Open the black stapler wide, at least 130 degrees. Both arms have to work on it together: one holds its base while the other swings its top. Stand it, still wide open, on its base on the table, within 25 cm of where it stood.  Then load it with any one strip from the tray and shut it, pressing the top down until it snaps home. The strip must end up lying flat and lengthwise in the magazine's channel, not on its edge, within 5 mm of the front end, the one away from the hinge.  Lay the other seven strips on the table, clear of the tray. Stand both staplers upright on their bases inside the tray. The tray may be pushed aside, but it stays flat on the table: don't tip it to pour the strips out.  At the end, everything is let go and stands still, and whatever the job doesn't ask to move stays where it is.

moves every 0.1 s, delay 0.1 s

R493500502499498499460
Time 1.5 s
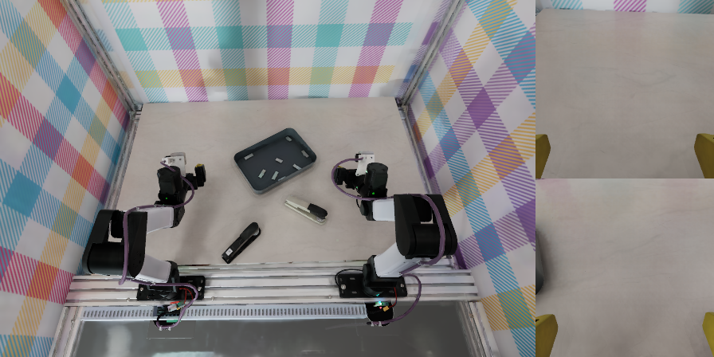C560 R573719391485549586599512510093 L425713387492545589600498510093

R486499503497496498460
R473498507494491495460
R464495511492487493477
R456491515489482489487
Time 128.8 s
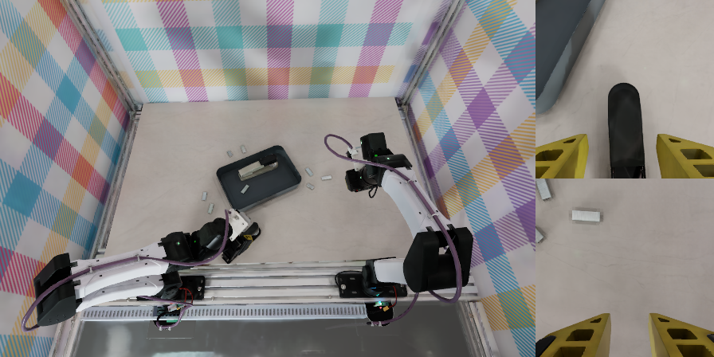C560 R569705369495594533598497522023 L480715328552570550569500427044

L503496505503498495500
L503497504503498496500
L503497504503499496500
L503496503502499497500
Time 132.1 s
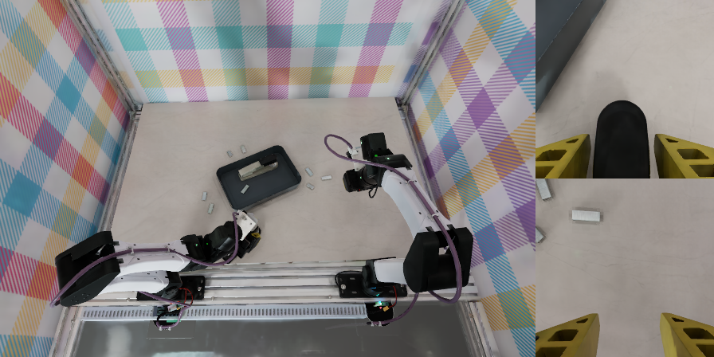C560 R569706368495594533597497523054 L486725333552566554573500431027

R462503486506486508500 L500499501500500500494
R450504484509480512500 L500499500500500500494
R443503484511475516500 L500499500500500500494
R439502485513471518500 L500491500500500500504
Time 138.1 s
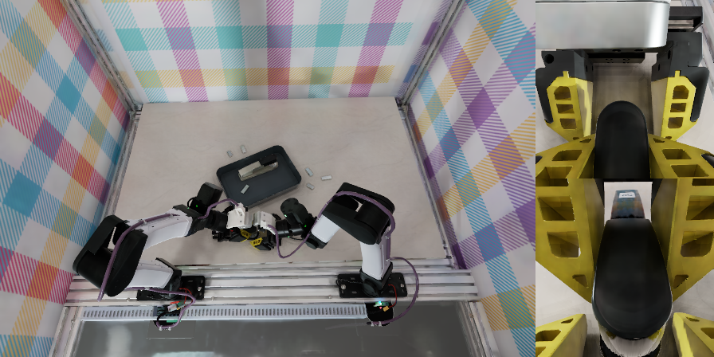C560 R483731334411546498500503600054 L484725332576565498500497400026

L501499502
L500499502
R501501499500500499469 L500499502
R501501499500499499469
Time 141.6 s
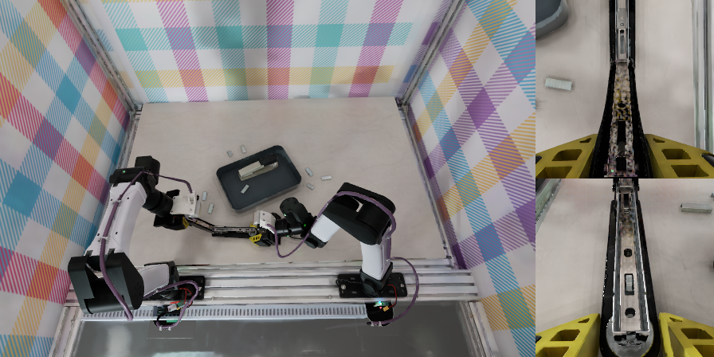C560 R482731335411546500501502600035 L437706333536593499500499400027

L457550500499500527500
L460551500498499527500
L464550500498499526500
L471546500498499523500
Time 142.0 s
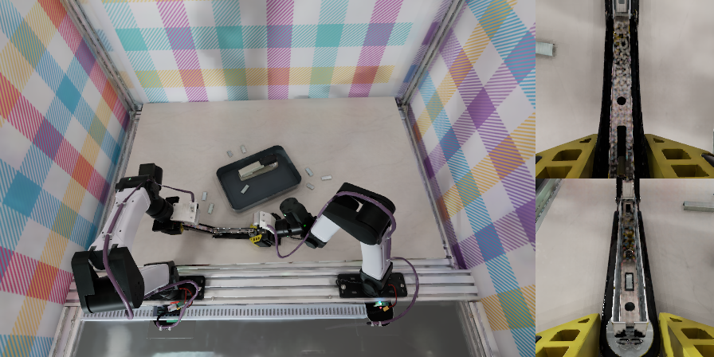C560 R482731334411546499500502600036 L431718333520598500499500400027

L476542499498499521500
L481535499499498518500
L484530499499498516500
L485523498499498513500
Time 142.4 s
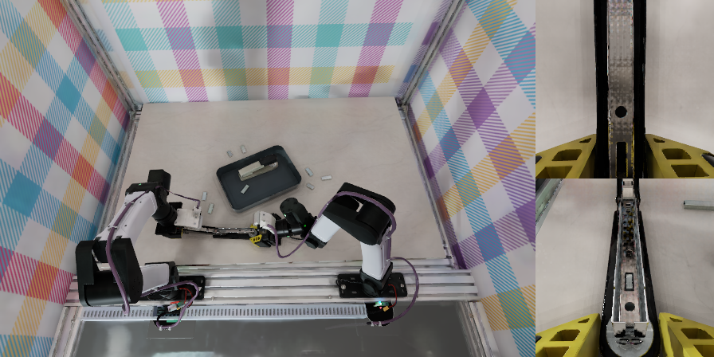C560 R482731334411546499500503600036 L428727333508600499499499400027

L486518498499498511500
L486514498499498510500
L486513498499498509500
L486512498499498509500
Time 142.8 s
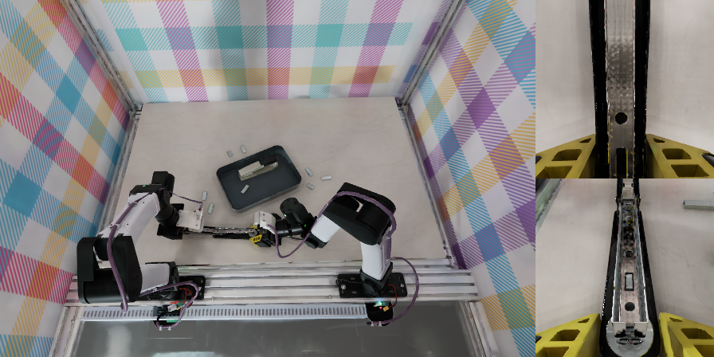C560 R483731334411546499500503600036 L427729333505600499499499400027

L487512497499499509500
L487510497499499509500
L487507498499499508500
L488504498499499507500
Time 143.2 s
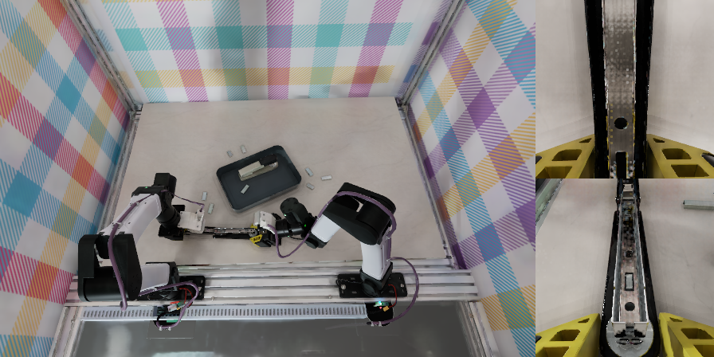C560 R483731334411546499500503600036 L427732333504600499499499400027

L488502498499499507500
L489501498499499507500
L489500498499499507500
L489500498499499507500
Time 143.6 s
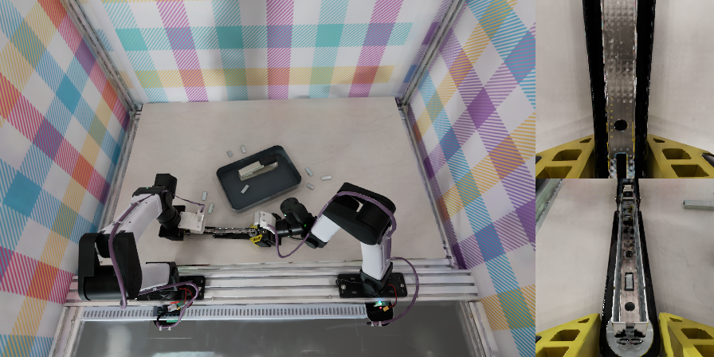C560 R483731334411546499500503600036 L427732333504600499499499400027

L489500498499499507500
L488500498499499506500
L488500498499499506500
L489500498499499506500
L489500497499499506500
R499500499499500501520 L494500499500500503520
R499499499499500501520 L499499501500500500520
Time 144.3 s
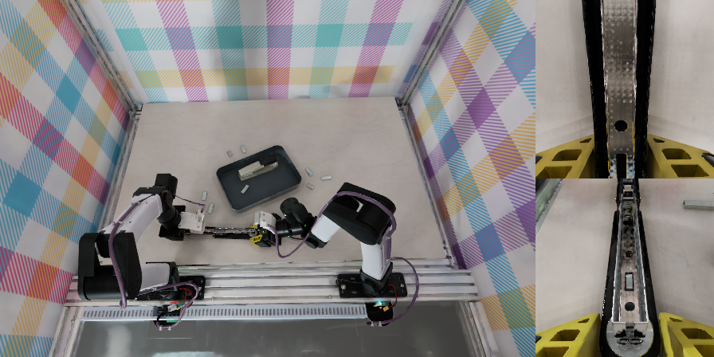C560 R483731333411546497499503600040 L426732334500600500499500400033

R499500502500502500514 L504499497499500497513
R498500510501506499500 L511499489495501493500
R502492511501506499500 L512491485493501492500
R505483511501506499500 L513482484493501492500
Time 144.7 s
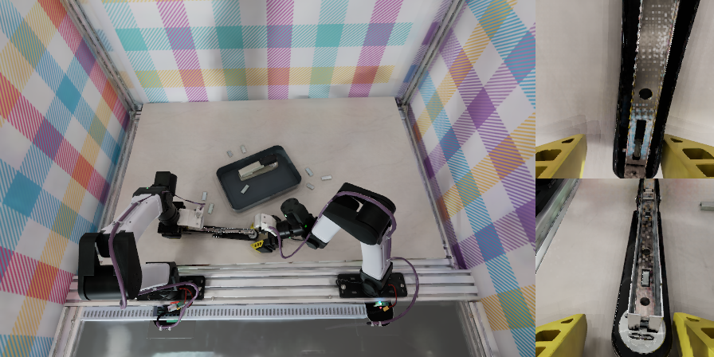C560 R483731331411545493495504600054 L424732338495600506500506400046

R514464511501506499500 L513465484493499491500
R519447513503506501500 L514449483493497491500
R527435529505512504500 L532453494493489489500
R534435541506516504500 L551466501491481488500
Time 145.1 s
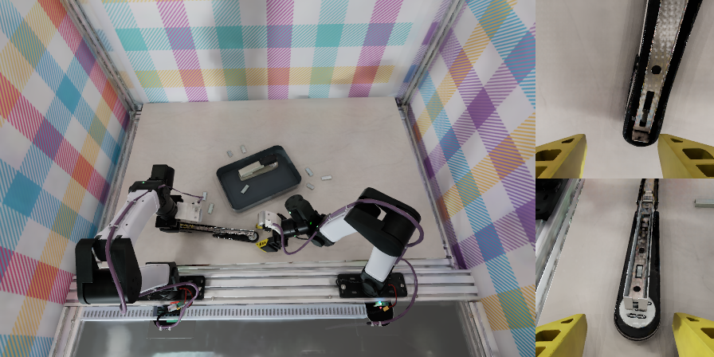C560 R488723332413548495498508600054 L424723342495599511503511401046

R539452547504519502500 L566484506489473486500
R537464547503518500500 L569494510488465485500
R529471542504515501500 L565495514490458484500
R523468541506512502500 L564494521493455484500
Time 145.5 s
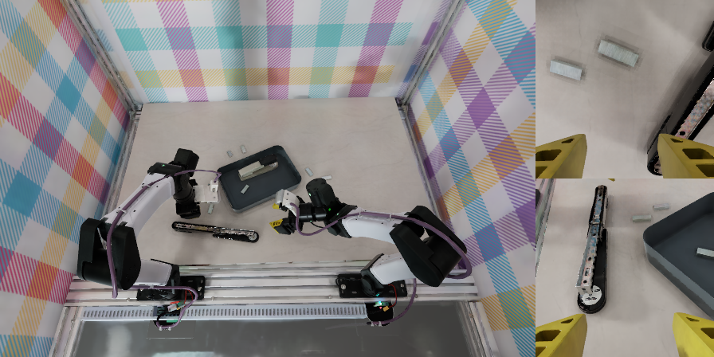C560 R503713345415551512520511597054 L442719352498599510530510405046

R513462537509508505500 L564492525495455485500
R507458534511505506500 L564492527496457485500
R500461525512502506500 L558493524495463487500
R497464520513501506500 L553494520495468488500
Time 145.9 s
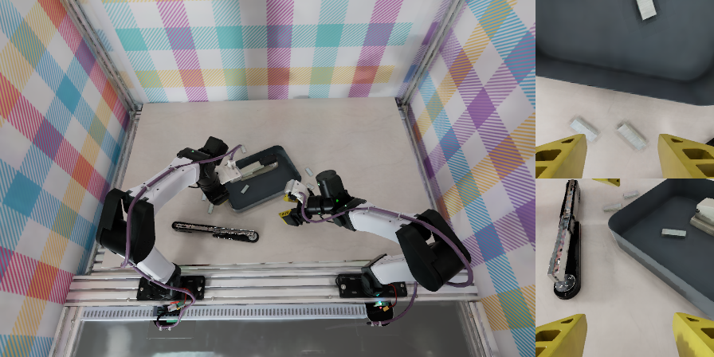C560 R509712350417553516527513595054 L459718364503599514563509423046

R495466518513501506500 L544496514494475490500
R494465519514501507500 L538498509493481492500
R494465519514501507500 L527502501492488494500
R494465520514501507500 L520506495492493495500
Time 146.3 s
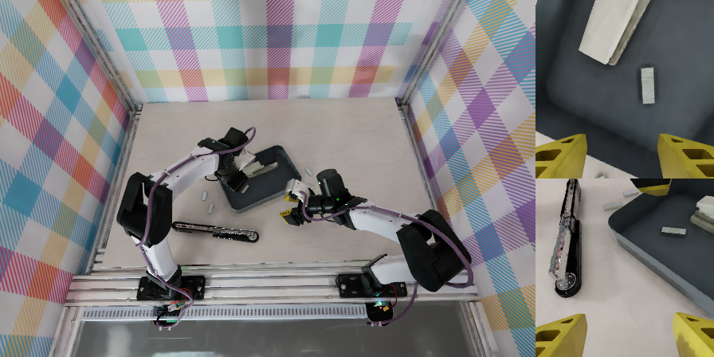C560 R509712350417553515526514596054 L471718375505598517581506441046

R494467518513501506500 L512505489492497496500
R495476514511501505500 L510502487492500496500
R497486508507501503500 L509499486492502496500
R499495505504501502500 L509499485492503496500
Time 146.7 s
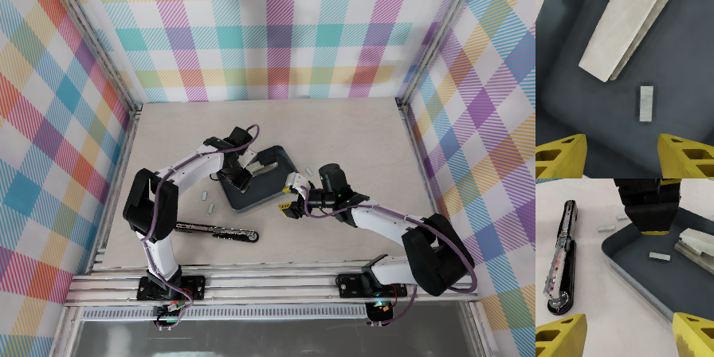C560 R508704354414547521526505596054 L472720377505598518585505447046

R500498503 L509499485492503496500
R500500502 L509499485492503496500
R501502501 L509499485492503496500
R501503500 L506500485492503497500
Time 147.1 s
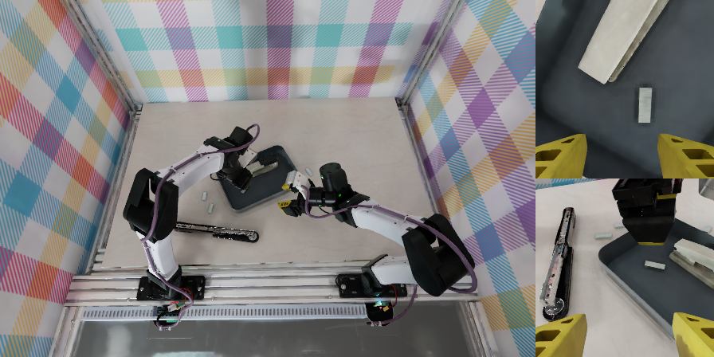C560 R507702355413545522526503596054 L473719377506598518585505447046

R501504500 L503501486493503498500
R501504500 L501503488494502500500
R501504499 L500502493496501500500
R501504499 L499501496
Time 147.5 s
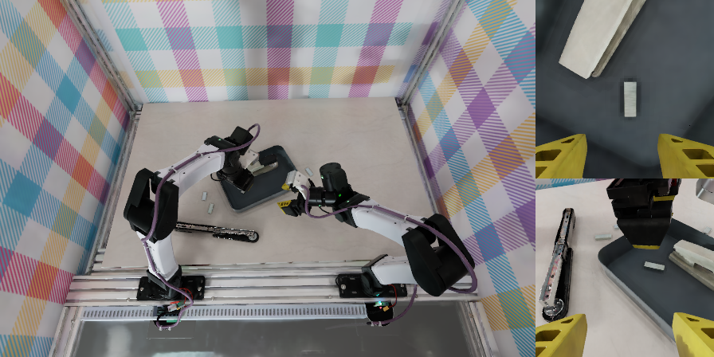C560 R507702355413545522526503596054 L475719374508599513584500446046

R501504499
R501504499
R501504499 L499499502
R501503499 L499499502
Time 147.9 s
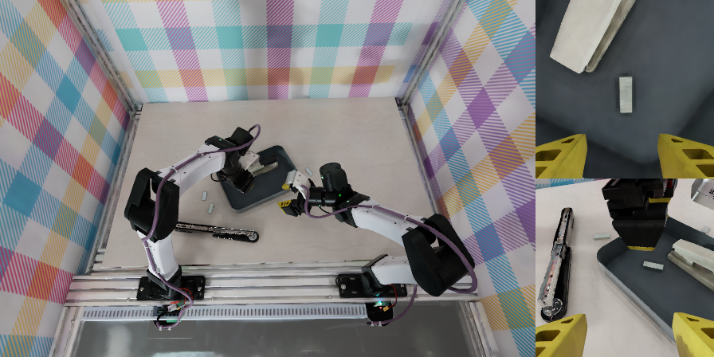C560 R507702355414545523527503596054 L475720373509599511584499445046

R501503498 L499499502
R501503498 L499499502
R501503499 L499499502
R500502499
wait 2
L502506502501500500485
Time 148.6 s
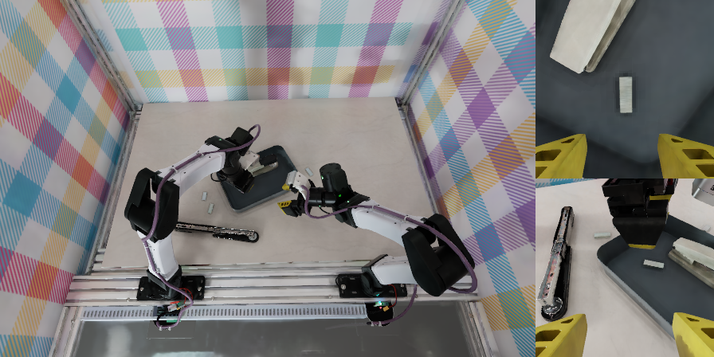C560 R507703355414545523527503596054 L475720373509599511584499445046

L504513502501500500485
L504524503501499501492
L505534504500498501500
L505538503
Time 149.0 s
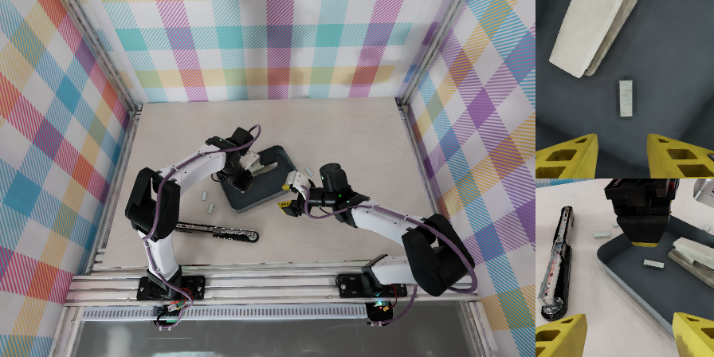C560 R508703355414545523527503596054 L475721374509599511584499445031

L505535503
L504526503
L504520503502498499500
L503518502502498499500
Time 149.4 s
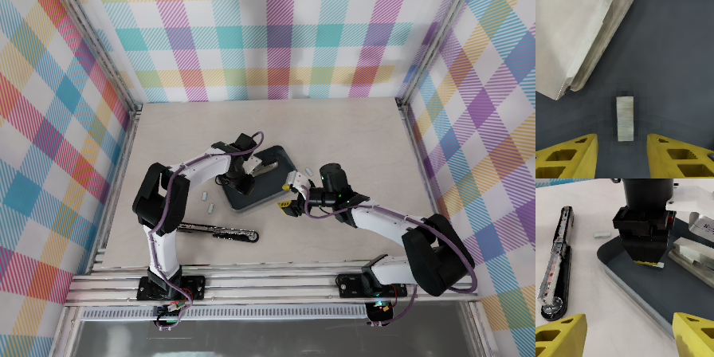C560 R508703355414545523527503596054 L476729374508599510584499445031

L503518501
L502517499
L501514498
L500512497
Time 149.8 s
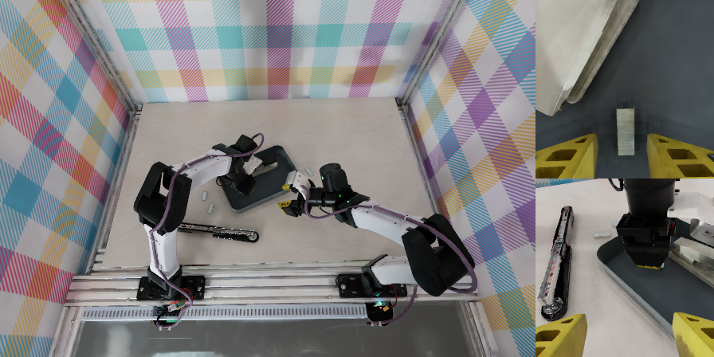C560 R508703355414545523527503596054 L477731375509599511583499445031

L500511497
L500511497
L500512497
L500510497
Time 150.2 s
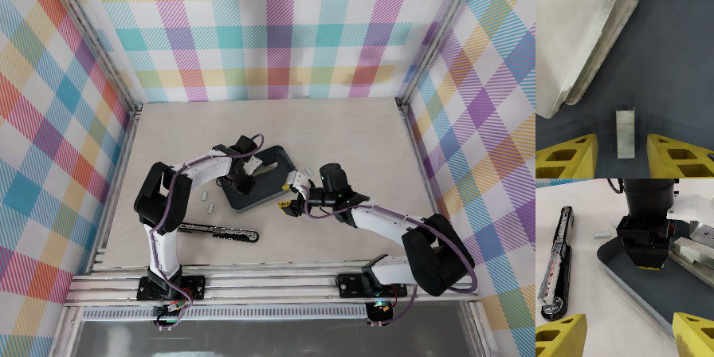C560 R508703355414545523527503596054 L477732375509599511584499445031

L500506499
hold
hold
hold
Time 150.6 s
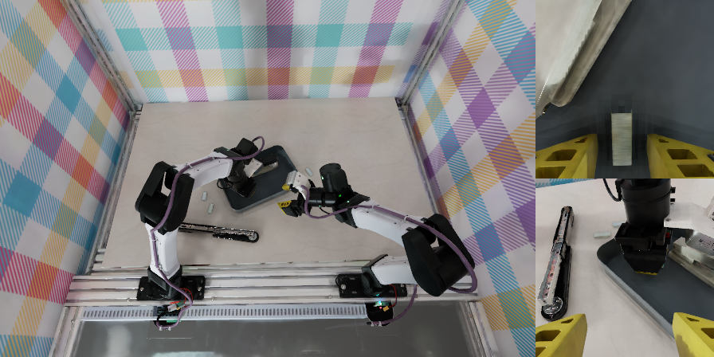C560 R508703355414545523527503596054 L477734375509599511584498446031

hold
hold
hold
L499500499500500501476
L499501499499500500476
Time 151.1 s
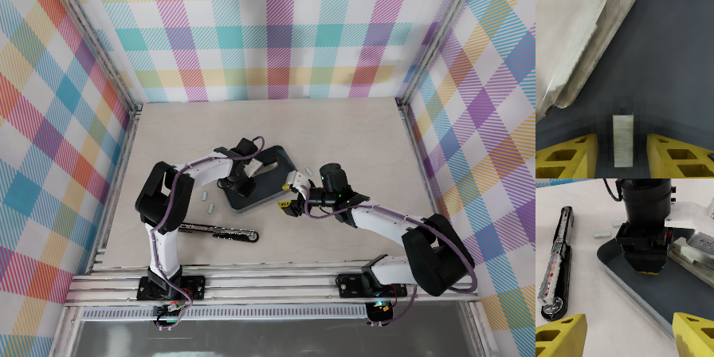C560 R508703355414545523527503596054 L477734375509599512585499447025

L500500499499500500489
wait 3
L499492498
L498484497
L497466495
L496449493500501500500
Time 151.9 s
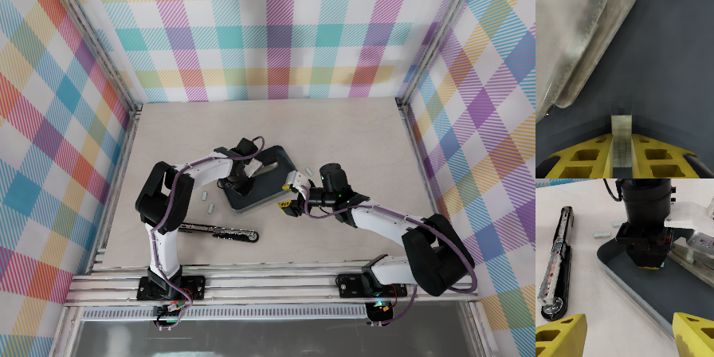C560 R508703355414545523527503596054 L477734375508599511585499447011

L496437483501514500500
L497431473502526500500
L496447455501540501500
L495466443499549503500
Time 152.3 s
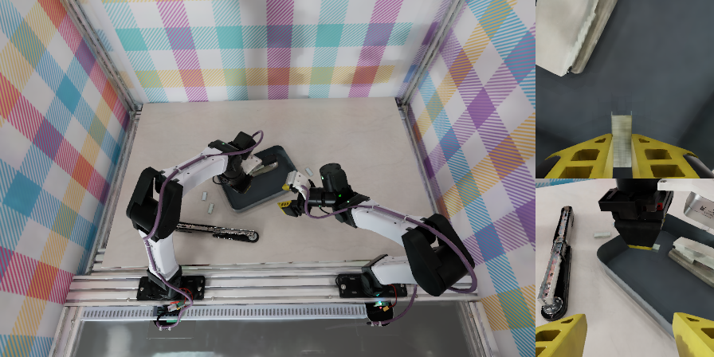C560 R508703355414545523527503596054 L476721370507599510578501437011

L493482434497554504500
L491492430495557505500
L492493434495554503500
L493491439496551501500
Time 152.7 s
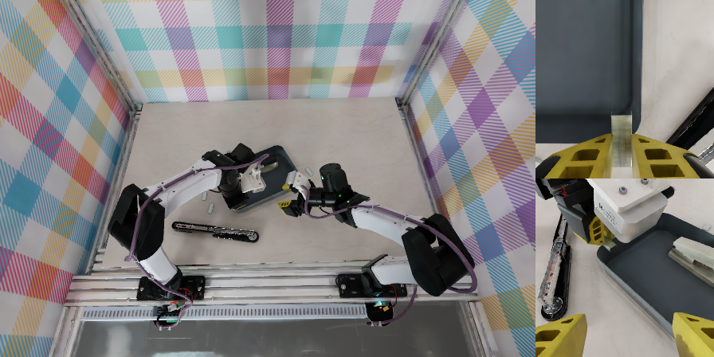C560 R508703355414545523527503596054 L474717349505600504532502405011

L494493444497543500500
L494495448497537500500
L495506461497526499500
L496514475498517499500
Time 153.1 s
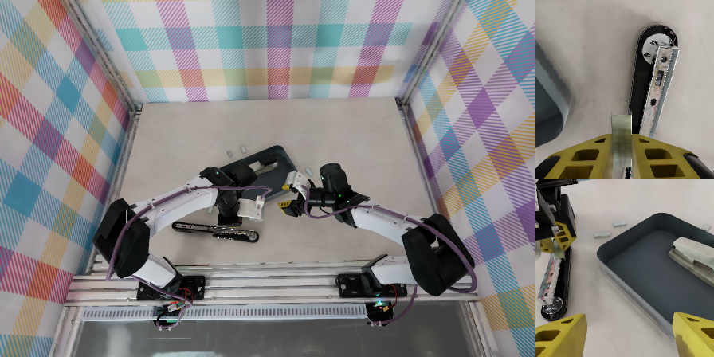C560 R508703355414545523527503596054 L473718335504600500498500400011

L497515487498509498500
L503511495500506496500
L507503500502504494500
L507500500501503495500
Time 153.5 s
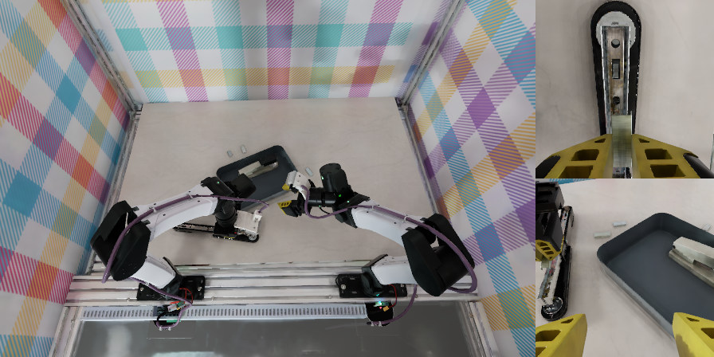C560 R508703355414545523527503596054 L470724331501600498489498401011

L506498499501503496500
L505497498500503496500
L504497498500503496500
L504497498500503496500
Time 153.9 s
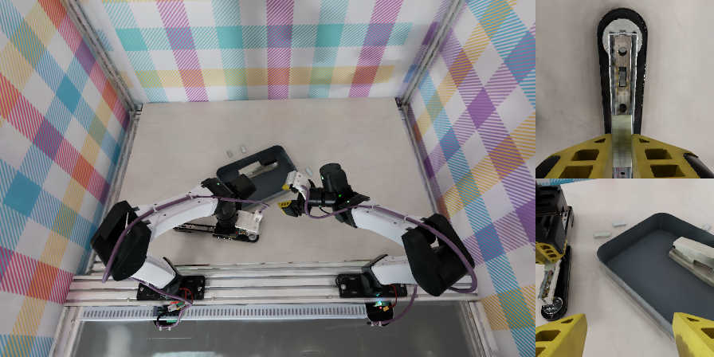C560 R508703355414545523527503596054 L471724331502600498489499401011

L503496498500502497500
L503496498500501497500
L502496499
L501496500
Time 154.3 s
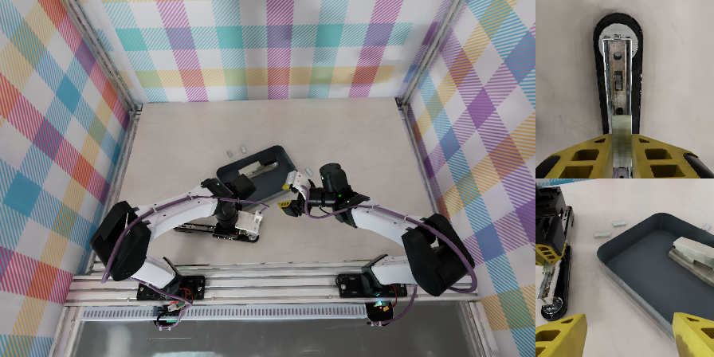C560 R508703355414545523527503596054 L472724330504600498487498401011

L500498500
hold
hold
hold
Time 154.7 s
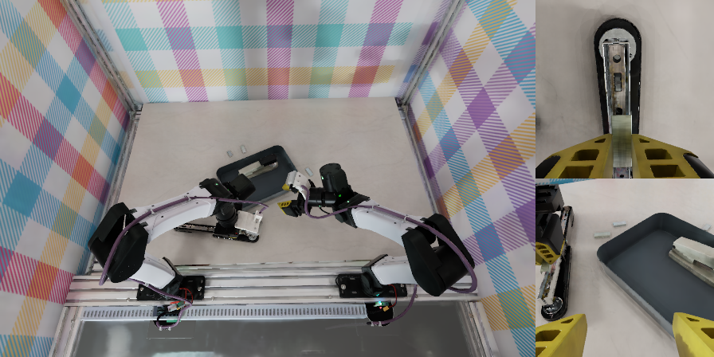C560 R508703355414545523527503596054 L472723330506600498486499401011

L500502502
L501504503500498500500
L501506503
L500507502
L500507501
L500508501
L500507501
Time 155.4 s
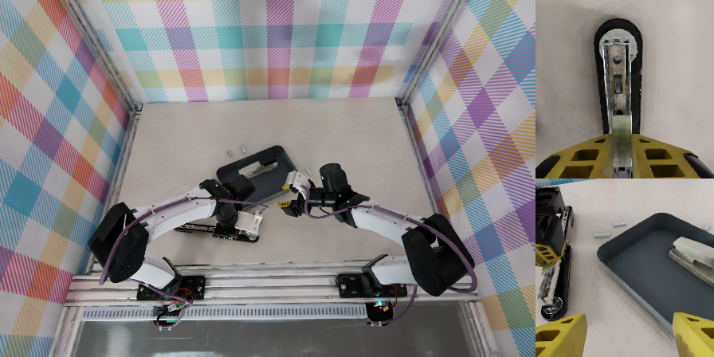C560 R508703355414545523527503596054 L472724330506600498486499401011

L500506501
L500505501
L499505501499498502500
L499505500499498502500
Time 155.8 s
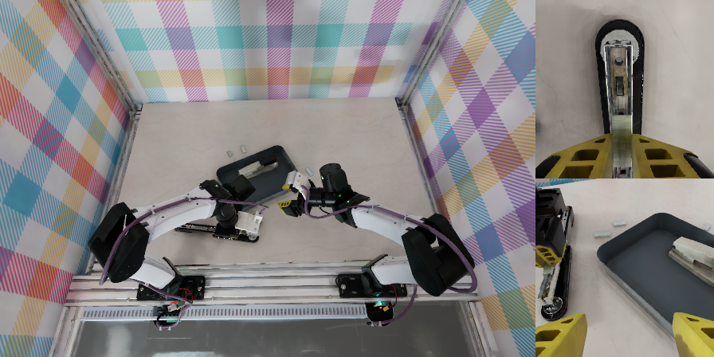C560 R508703355414545523527503596054 L472725331506600499486500401011

L499504500
L499502500
hold
hold
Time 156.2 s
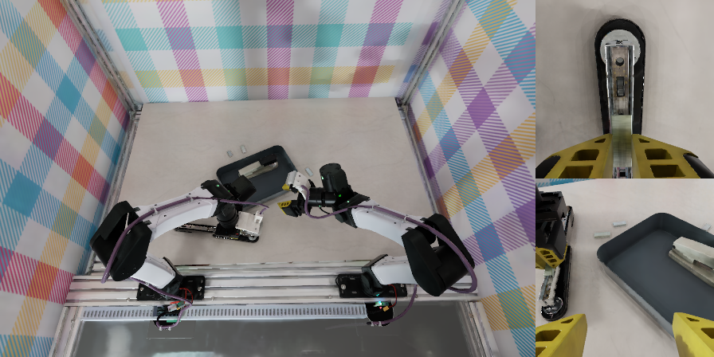C560 R508703355414545523527503596054 L472725331506600498487499401011

hold
hold
hold
L499500502
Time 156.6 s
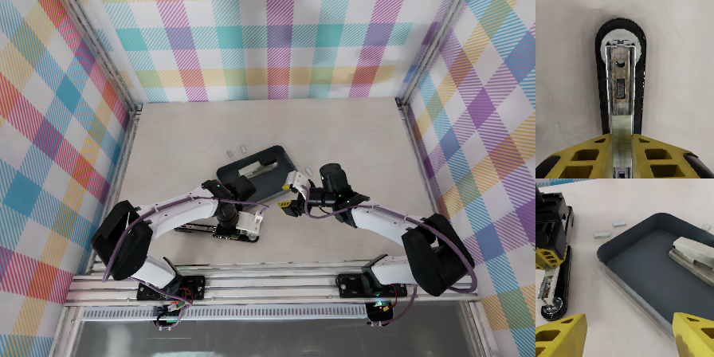C560 R508703355414545523527503596054 L472726331505600498488498401011

L500500503
L500500503
L500499503
L500499503
L500499503
L500499503
L500499503
L500499503
L500499503
L500499502
L501499502
L501498502
L501499502
L501499502
L501498501500500499509
L501498501500500499509
L501498501500500500506
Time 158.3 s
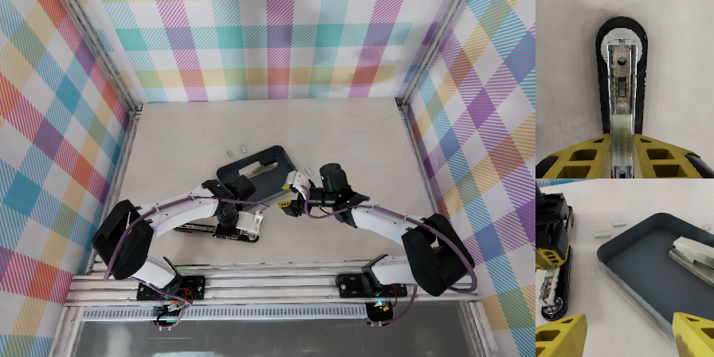C560 R508703355414545523527503596054 L472726331505600498489498401015

L502499501
L501499500
hold
hold
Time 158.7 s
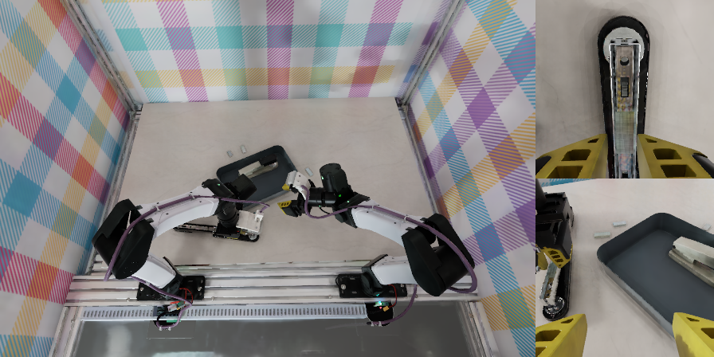C560 R508703355414545523527503596054 L472726332505600498489499401019

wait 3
R497502493500499500500 L499492499500501500540
R493505485500498499500 L497485499500501500540
R485510470500495500500 L480482501500500501522
R478510460501492501500 L462483500
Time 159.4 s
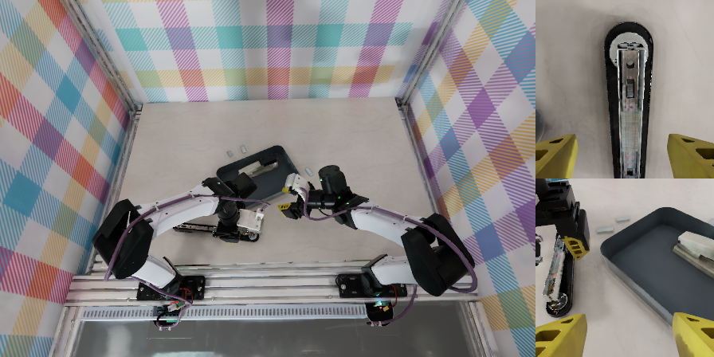C560 R507706352414548520526505597054 L473724333506600499488500401058

R474507456503490503500 L438488500499500504500
R472501458505491505500 L424496497498501506500
R471500468507494506500 L417504492496503509500
R472502477506497506500 L418507490495505509500
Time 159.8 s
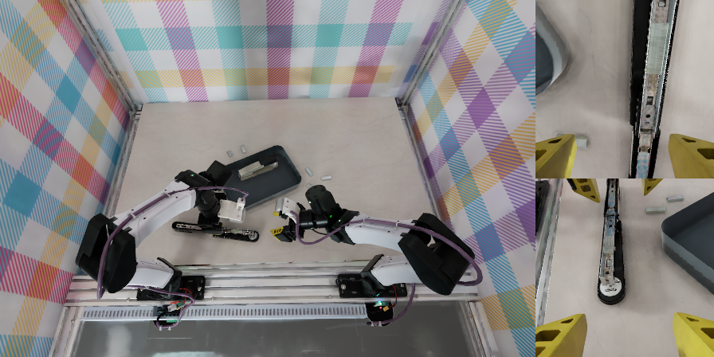C560 R499714332414551505511508599054 L453719339505600503495504400059

R477502493506501506500 L429506489495507508500
R481501503505503506500 L437505489495509506500
R487494509506503507500 L450505487495509505500
R490488508506502507500 L458505486495509504500
